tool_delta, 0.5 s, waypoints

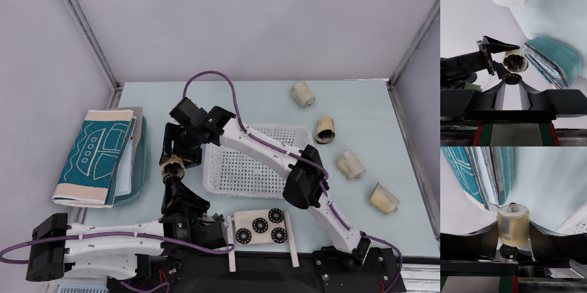R -190 779 441, -61 78 12, 79 61 5, 63. L -171 748 352, -13 29 95, -62 72 -31, 33. Camera 959, -5 84 53, 100 6 0

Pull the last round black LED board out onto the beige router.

R522553453493501495459 L502501479493515509467
